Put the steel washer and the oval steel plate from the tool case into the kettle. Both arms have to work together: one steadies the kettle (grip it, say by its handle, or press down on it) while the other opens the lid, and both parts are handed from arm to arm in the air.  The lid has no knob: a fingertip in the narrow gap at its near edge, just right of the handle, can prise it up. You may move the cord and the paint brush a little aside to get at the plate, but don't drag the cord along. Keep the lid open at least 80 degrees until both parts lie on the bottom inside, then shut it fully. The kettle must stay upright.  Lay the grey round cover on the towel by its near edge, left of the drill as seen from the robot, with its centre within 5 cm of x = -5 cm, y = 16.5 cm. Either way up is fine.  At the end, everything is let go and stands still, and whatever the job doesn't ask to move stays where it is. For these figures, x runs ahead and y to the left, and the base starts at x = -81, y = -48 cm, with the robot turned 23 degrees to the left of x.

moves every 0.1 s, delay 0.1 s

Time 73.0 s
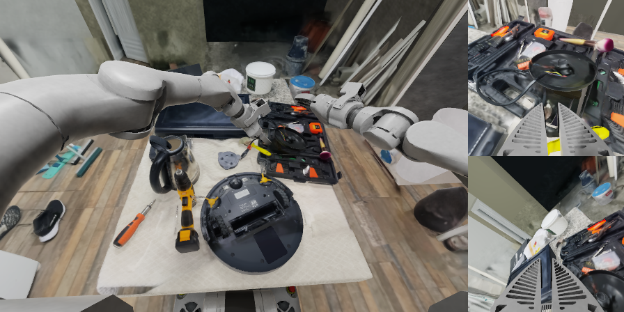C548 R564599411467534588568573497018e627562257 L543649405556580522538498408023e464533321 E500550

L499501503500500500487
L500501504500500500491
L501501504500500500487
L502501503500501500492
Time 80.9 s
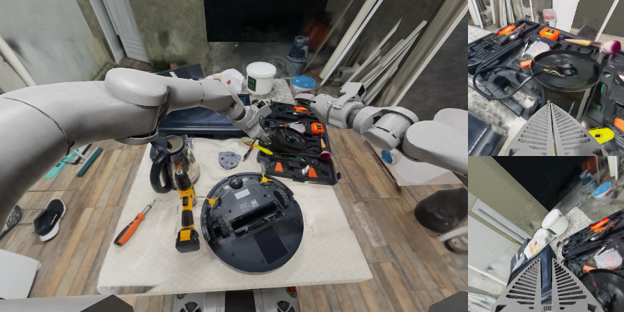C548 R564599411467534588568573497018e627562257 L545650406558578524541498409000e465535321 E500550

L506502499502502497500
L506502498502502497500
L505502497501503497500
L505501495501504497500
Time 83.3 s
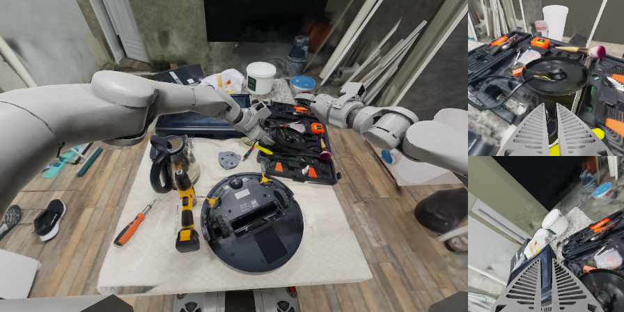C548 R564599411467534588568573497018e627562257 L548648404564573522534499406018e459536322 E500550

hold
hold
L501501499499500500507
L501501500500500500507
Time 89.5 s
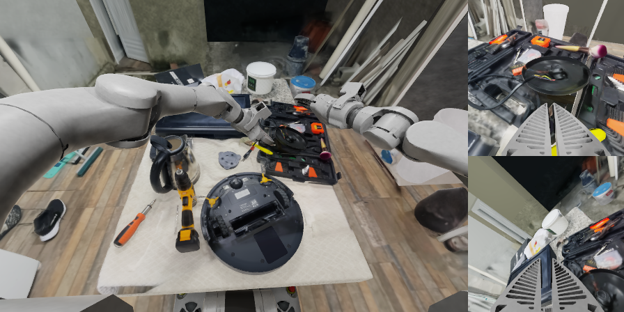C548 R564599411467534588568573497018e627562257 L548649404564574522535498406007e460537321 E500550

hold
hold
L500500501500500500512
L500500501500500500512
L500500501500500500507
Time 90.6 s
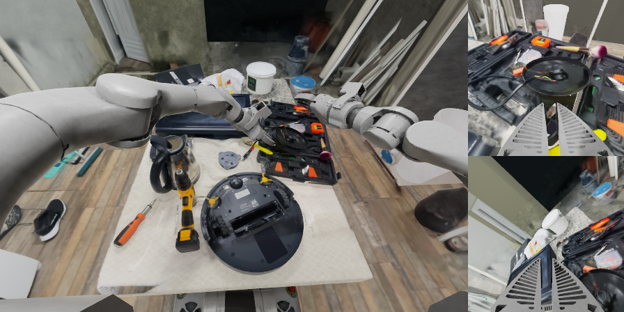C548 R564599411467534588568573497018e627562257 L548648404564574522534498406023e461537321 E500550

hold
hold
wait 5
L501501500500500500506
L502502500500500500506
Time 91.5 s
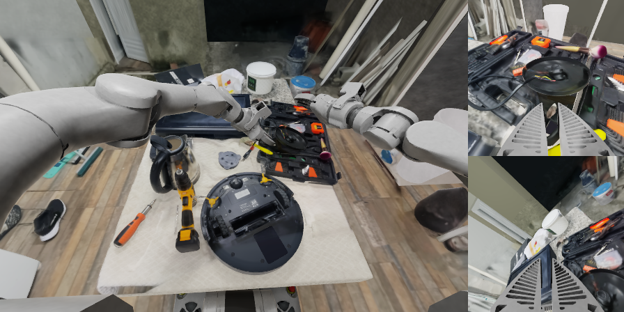C548 R564599411467534588568573497018e627562257 L548649404564574522535499406027e461537321 E500550

L503503499
L504504499
L503505499
L503506498
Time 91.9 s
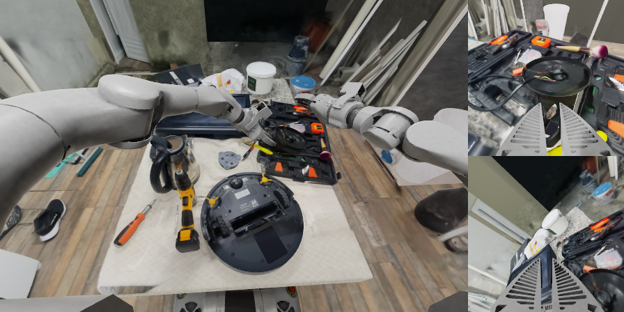C548 R564599411467534588568573497018e627562257 L549649404563574523535499406029e462537321 E500550

L504507497
L504507498
L503507497
L502507496
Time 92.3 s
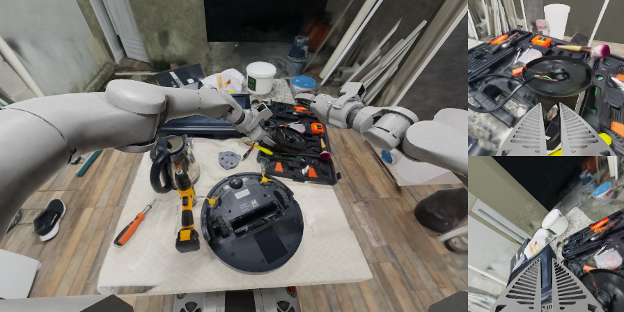C548 R564599411467534588568573497018e627562257 L549651405564574523535499406029e464539320 E500550

L501506496
L501505496
L501505496
L501505496
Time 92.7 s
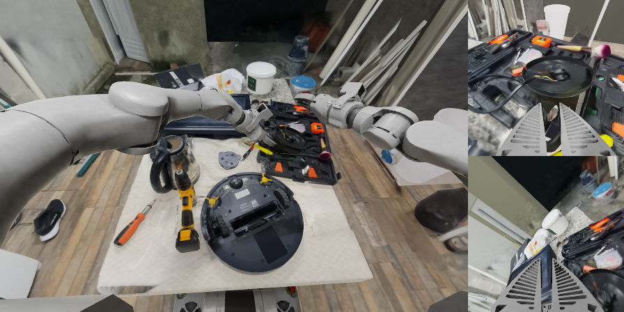C548 R564599411467534588568573497018e627562257 L550651405564573523535499406029e465539320 E500550

L501505496
L501505495
L500505495
L500504495
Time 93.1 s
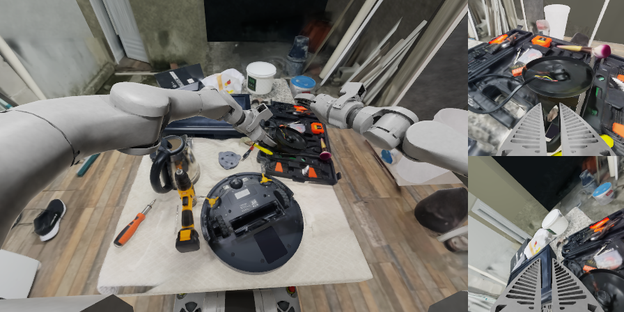C548 R563599411467534588568573497018e627562257 L550651405564573523535499406029e465540320 E500550

L500504495
L500505496e504504499
L499505497e504504499
L499504497
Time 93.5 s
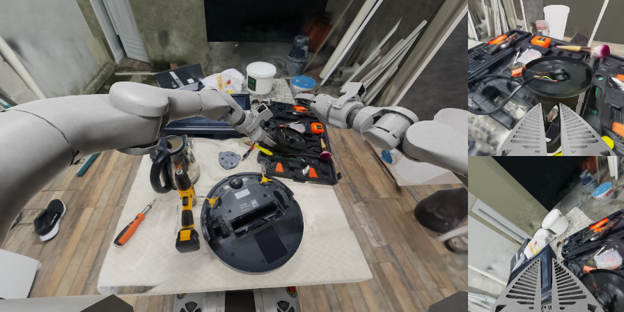C548 R564599411467534588568573497018e627562257 L550651405564573523535499406029e465540320 E500550

L499504497
L499504497
L499504497
L499504497
L499504497
L499504497
L499504497
L500504497499501500495
L500504497499501500495
L500504498
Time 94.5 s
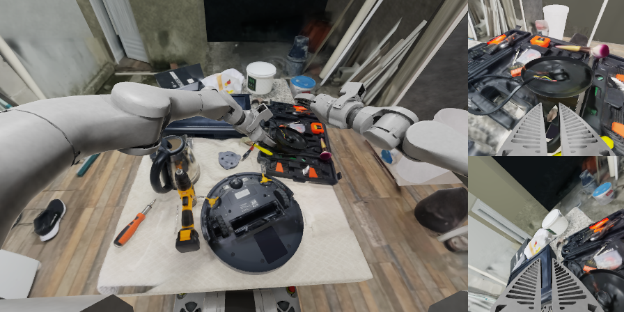C548 R564599411467534588568573497018e627562257 L550651404564573522534499406024e466540319 E500550

L500503499
L500502501
L501502502e506503498
L501502502e507503498
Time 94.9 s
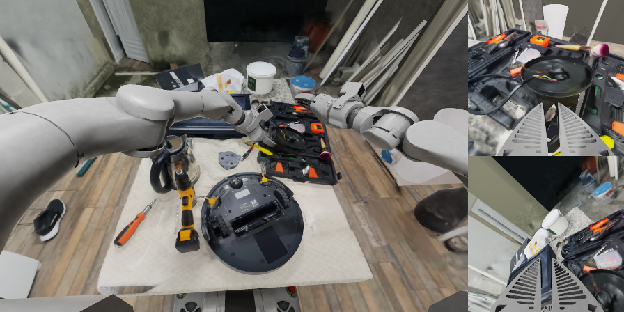C548 R564599411467534588568573497018e627562257 L550650405564573522533500406024e468541319 E500550

L499506499
L501499501
L501497501
L500497499e486492507
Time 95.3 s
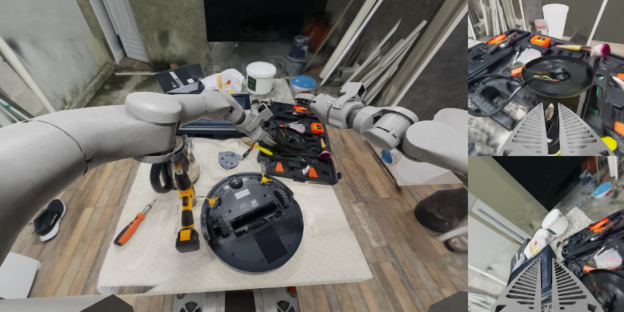C548 R564599411467534588568573497018e627562257 L551651405564574522534498406024e469541318 E500550

L498498499e484491507
L498498500
L498499501
L499499502
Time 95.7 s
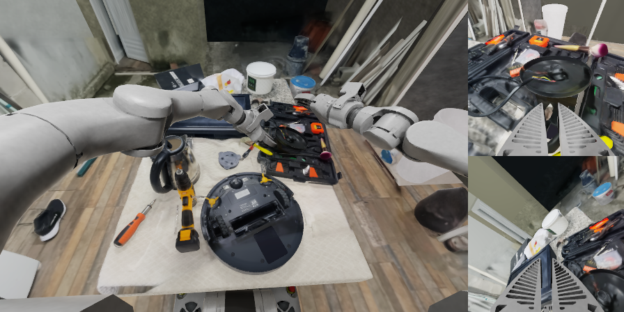C548 R564599411467534588568573497018e627562257 L550651404564574522533498406024e466540319 E500550

L500499502
L500500502
hold
hold
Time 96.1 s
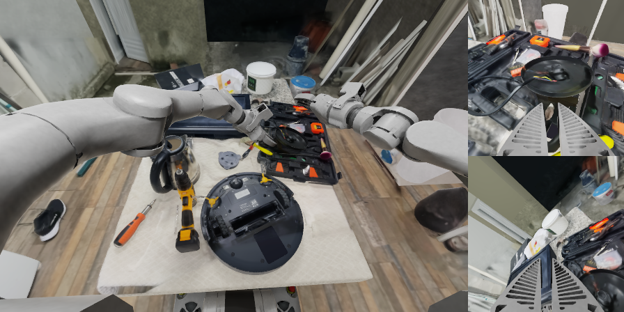C548 R564599411467534588568573497018e627562257 L550651405564574522534499406024e466540319 E500550

hold
hold
Le496499502
L500502500e496500502
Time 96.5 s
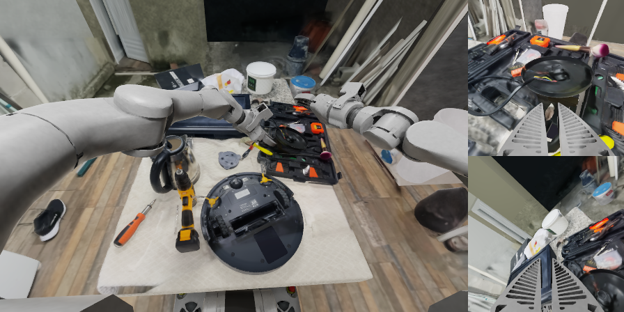C548 R564599411467534588568573497018e627562257 L551650405564573522534499406024e466540319 E500550

L498506499
L498506501
L501503501
L502503500e501500500
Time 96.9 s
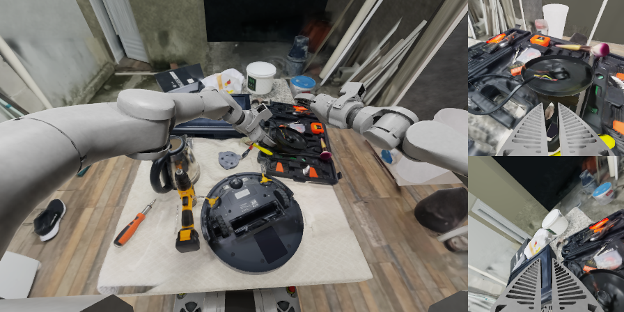C548 R563599411467534588568573497018e627562257 L550651405564573522534498406024e467541319 E500550

L501503500501500500488
L501503499500499500488
L500503498499500500494e502499501
L500503498499500501494e505499500
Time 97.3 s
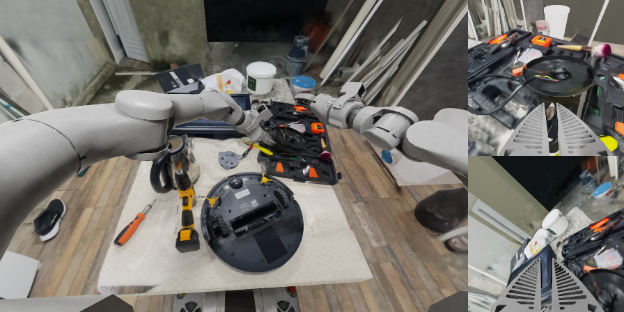C548 R564599411467534588568573497018e627562257 L550651405565573523535498406018e466542319 E500550

L500503498500501501494
L500502498500501501504
L500502498
L500503498
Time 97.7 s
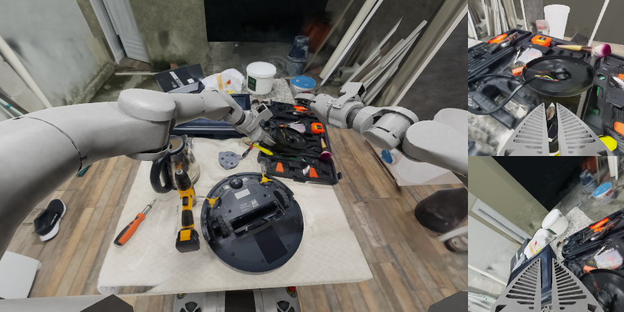C548 R564599411467534588568573497018e627562257 L550651405564573523535498406018e467541319 E500550

L500503498
L500503498
L500502499
L500502499
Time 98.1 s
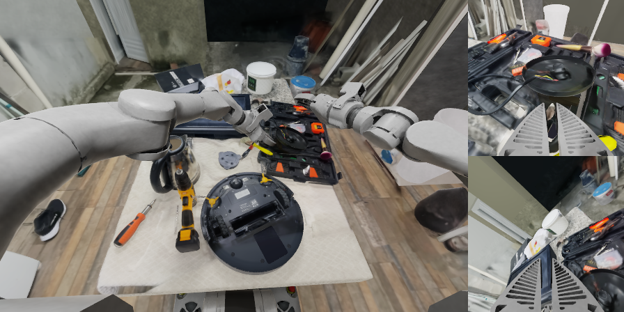C548 R563599411467534588568573497018e627562257 L550652405564573523535499406018e468541319 E500550

L500503499
L500503499
L500502499
L500502499e496499502
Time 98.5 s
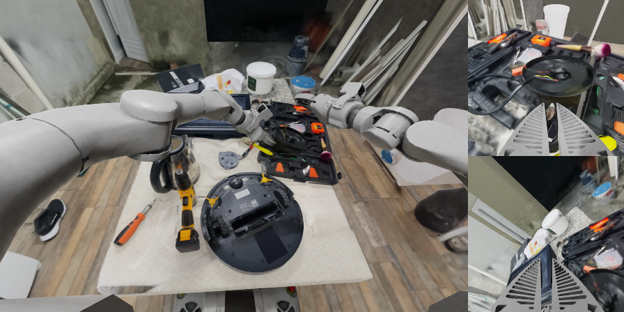C548 R563599411467534588568573497018e627562257 L550652405564573522535498406018e468542318 E500550

L500502499
L500503499
L499502500
L499502500
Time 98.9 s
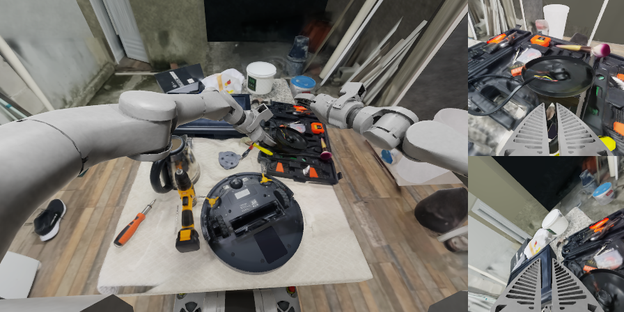C548 R563599411467534588568573497018e627562257 L550651405564573522535498406018e467541319 E500550

L499501500e491499503
L498500499e488497504
L497498499
L497494501
L496492503
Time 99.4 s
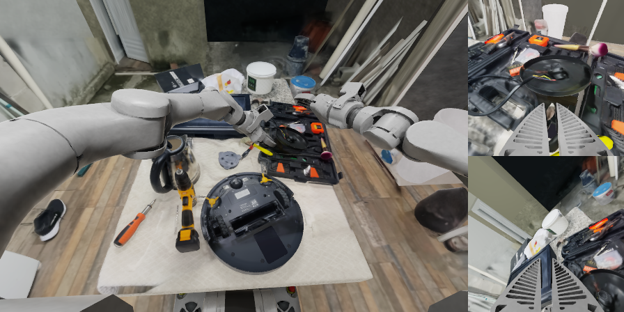C548 R564599411467534588568573497018e627562257 L550651403564574521534498406018e463540320 E500550

L495490504
L494488504
L493487504
L494488505
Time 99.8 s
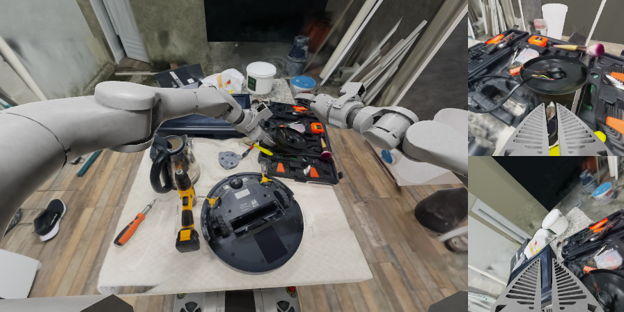C548 R564599411467534588568573497018e627562257 L548649402564574521534497406018e458538321 E500550

L496489505
L498492506
L500494506
L501495506
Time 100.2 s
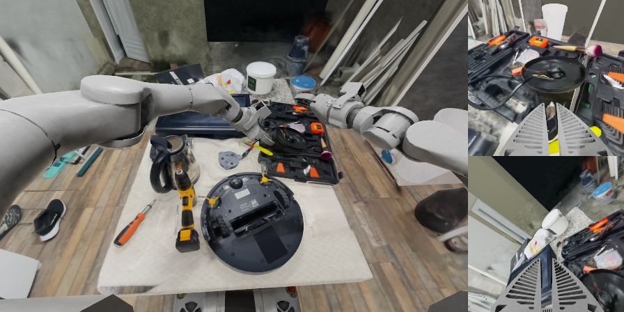C548 R564599411467534588568573497018e627562257 L547647402564574521534497406018e454537322 E500550

L501495506
L501495506
L500495506
L500496505
L500498503
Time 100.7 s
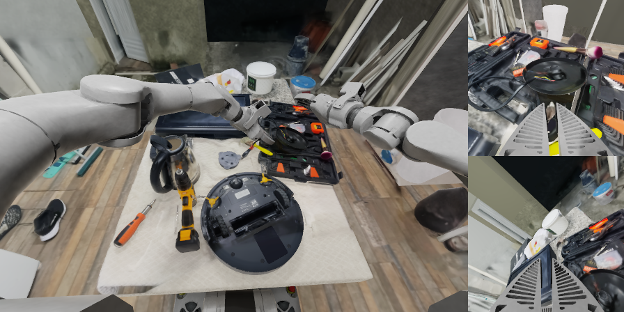C548 R564599411467534588568573497018e627562257 L547646403564574522535498406018e454536322 E500550

hold
hold
hold
L496496499
L493492498
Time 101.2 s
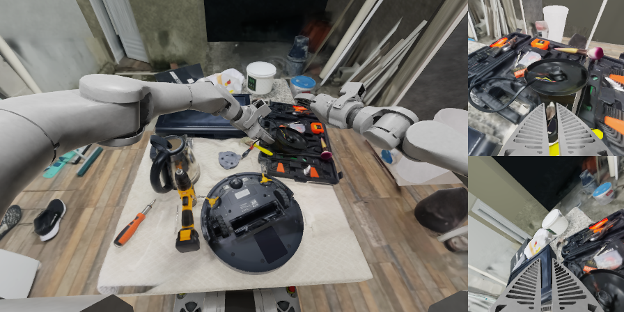C548 R564599411467534588568573497018e627562257 L547645403564574522534498406018e452535322 E500550

L489487498
L488484497
Re495511498 L486482497
Re494513497 L485481496
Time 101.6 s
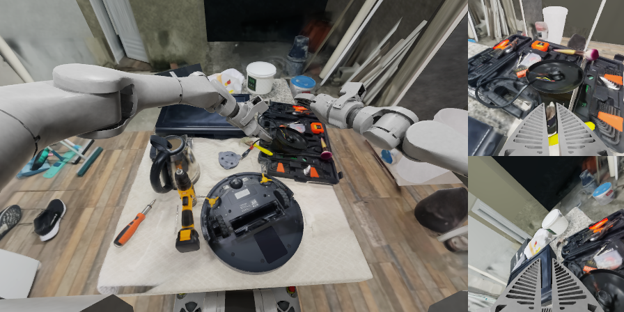C548 R564597412467533588568573498018e627562257 L543640401564574522534498406018e444531323 E500550

R499509498 L485481497499498499500
R501502500 L485483498498496499500
R502498502 L485487499496493499500
R501499501e494511498 L485489500495491498500
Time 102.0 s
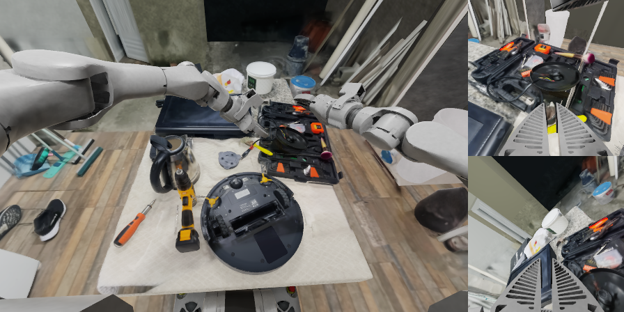C548 R563599411467534588568574497018e626565257 L537633401564574524539496408018e435527322 E500550

Re493513498 L485492501494488497500e479502496
R499507498 L485494501492486497500
L484499498491486497500
R502499501 L485499499491486496500
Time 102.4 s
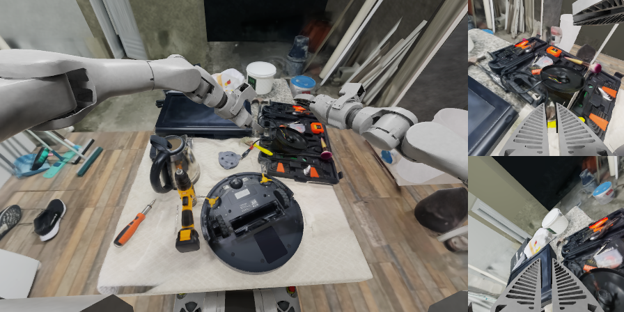C548 R563600411467534588568574497018e625567256 L532628402562573529555486418018e428526320 E500550

R501499501 L486498500491486496500
Re494510499 L485499500491486497500
Re494511499 L486498500491486497500
R499504499 L486498499491486497500
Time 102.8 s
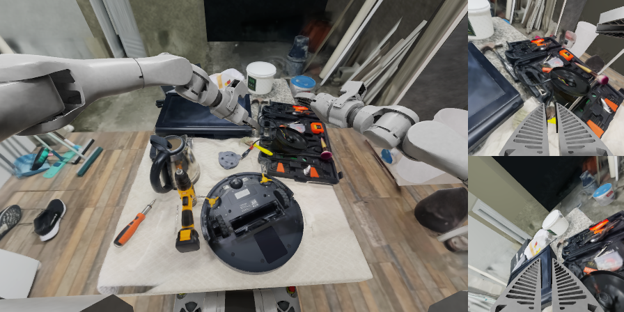C548 R563599411467534588568574497018e624569256 L526626404560573533569474433018e423528318 E500550

R498501499 L486498499491486496500e486510493
R496500499501501500500 L486498500492486496500e486511493
R487502494501503500500 L485502497491486497500
R479505490501504501500 L486499498491486497500
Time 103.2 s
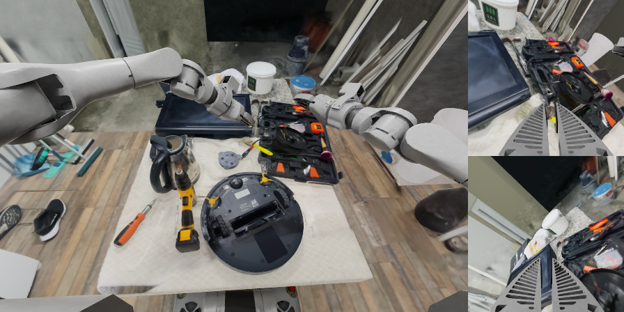C548 R562600410469534589568573496018e622572255 L521623405557574536579463452018e418530316 E500550

R469506485501505503500e480529490 L487497500491486496500
R465507483502506503500e474535488 L487497501492485496500
R460509480501507504500 L487496503492485496500
R460508480501508505500 L487496503492485496500
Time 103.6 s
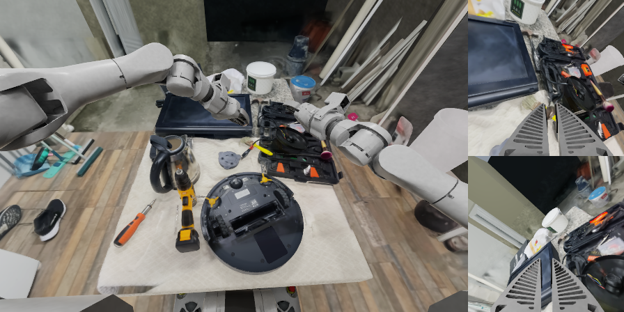C548 R549604403475532591567574492018e614582251 L515621405553576538585455473018e414531314 E500550

R461504482502508505500 L487495504492485496500
R462504482502507505500 L487495503492485496500
R462504483502507504500 L487495503492485496500
R463505483502508504500 L487496503492485496500e493508495
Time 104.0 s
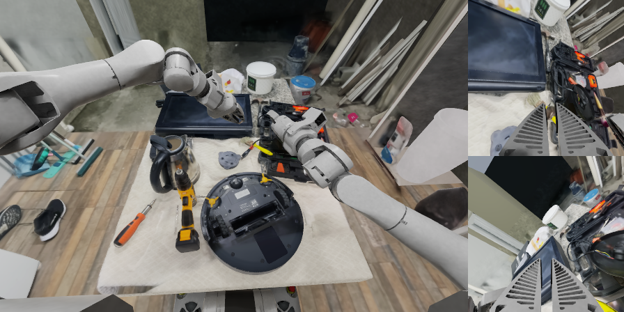C548 R533607395483529594563577488018e600593247 L510618406548578540586449496018e411532312 E500550

R464505485502508504500e445526484 L487496503492485496500e494507496
R466505487502508504500e443522483 L488499501492486497500
R468510490500506504500 L490498502494488497500
R473510495500505503500 L492497503495490497500
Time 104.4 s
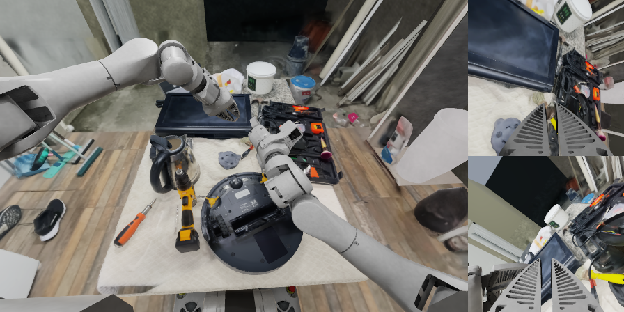C548 R518610389489526596559580485018e582601243 L505616407544580541582446517018e409533310 E500550

R479508503500504502500 L495500501497494498500
R480507509500503502500e460506497 L498501501e500491502
R483505512e461504498 Le501489503
R483508510 L500494505
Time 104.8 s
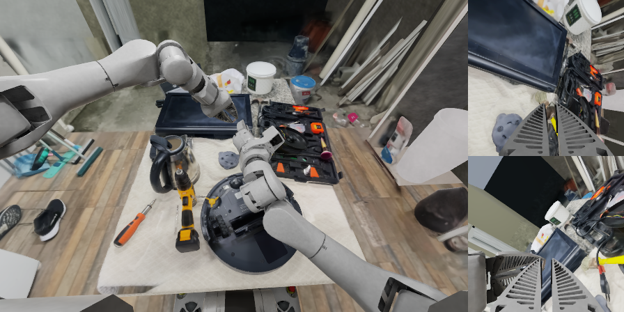C548 R509612391491525597557581484018e570603243 L503617407543581541581446522018e409532310 E500550

R488507510 L501495504
R489504510
R495502506e482500499 L501502500
R501500504e487500496 L501502499e501495502
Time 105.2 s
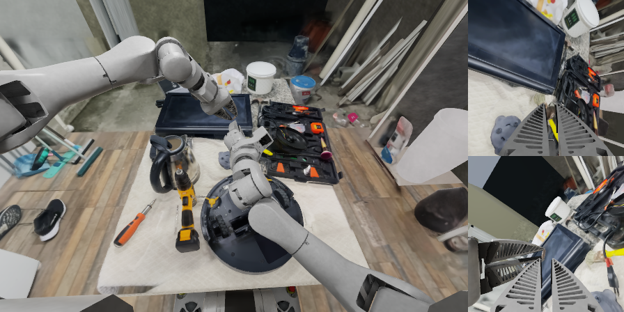C548 R503614393491525597557581484018e563603243 L503616408543580542581445522018e409530310 E500550

R504503502 Le501494502
R505503502 L499497503
R505502502
R505502502
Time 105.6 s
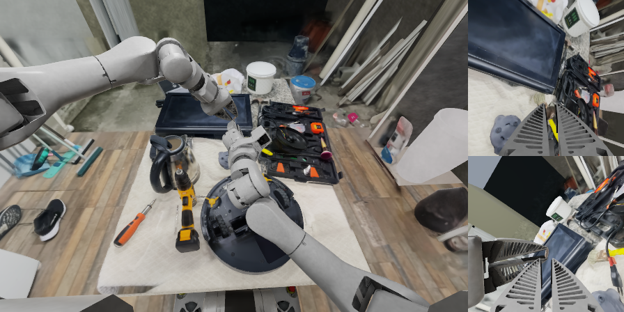C548 R503614393492525597556581484018e561603243 L503616408543580542580445522018e409529310 E500550

R503502501
R503502501
R502501501
hold
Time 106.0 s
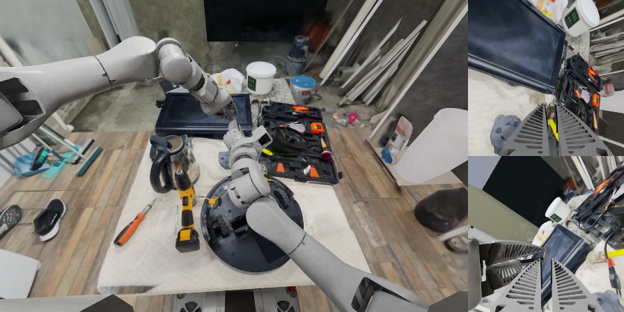C548 R504615394492525596556581483018e560603242 L503616407543580541580445522018e409529310 E500550

hold
hold
R500501501499500500490
R499501502499500500490
R498499505500500500495
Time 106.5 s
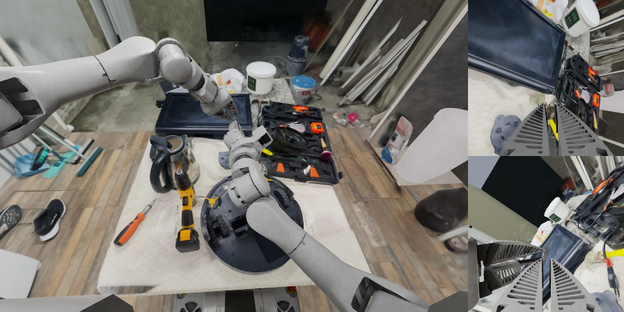C548 R504615394493526596557580483005e560603243 L503616408543580541580445522018e409529310 E500550

R498499507
R498500508e490499500
R498500508e489499499
R496503505
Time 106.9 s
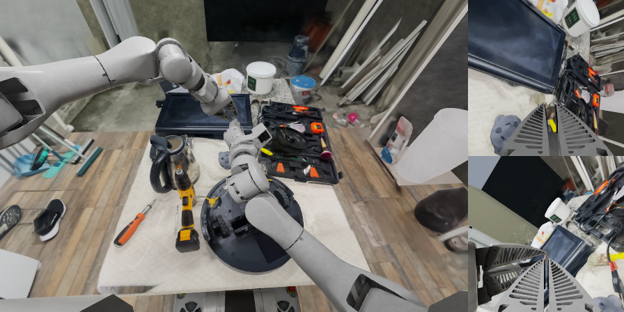C548 R504614397493526596557581483005e558603244 L503616408543580541580445522018e409529310 E500550

R497503505
R498501505
R498499505
R499499504
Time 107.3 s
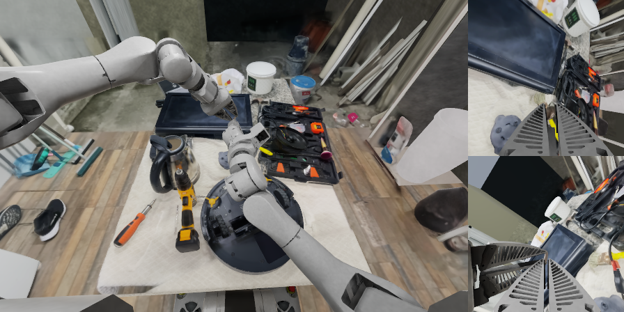C548 R503615398493526596557580483005e556603244 L503616408543580541580445522018e409529310 E500550

R499499503
Re496500498
Re496500498
R499502499
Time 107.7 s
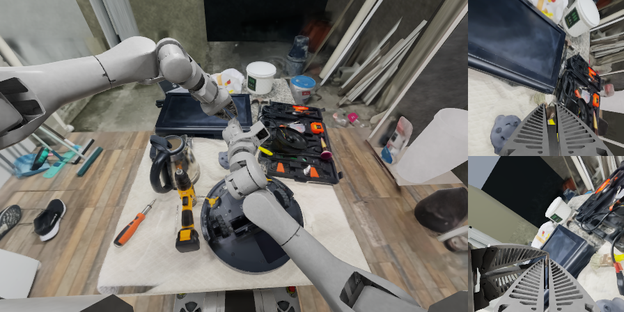C548 R503615399493526596557581483005e555603244 L503616408543580541580445522018e409529310 E500550

hold
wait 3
R499500501500500500505
R499501501500500500505
R499501502
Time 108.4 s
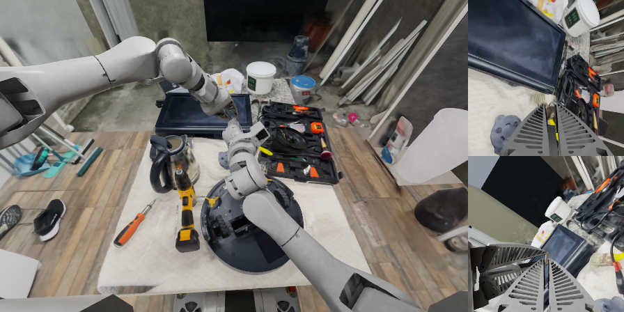C548 R503615398493526596557581483009e555603244 L503616408543580541580445522018e409529310 E500550

R499501502
R499501503
R499500504
R500500506
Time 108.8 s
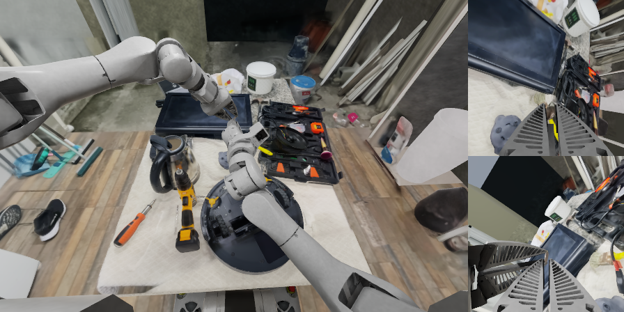C548 R503616399493526596557580483009e554603244 L503616408543580541580445522018e409529310 E500550

R499501507e492499501
R500502507e492499501
R499504505
R501504504
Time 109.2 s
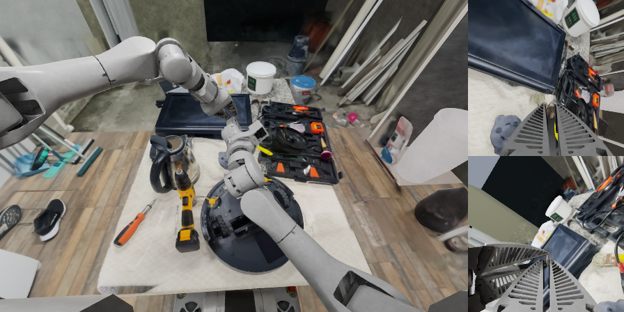C548 R502616401493526596557581483009e552602245 L503616408543580541580445522017e409529310 E500550

R501503504
R501501504500500500490
R501500503500500500490
R502500502
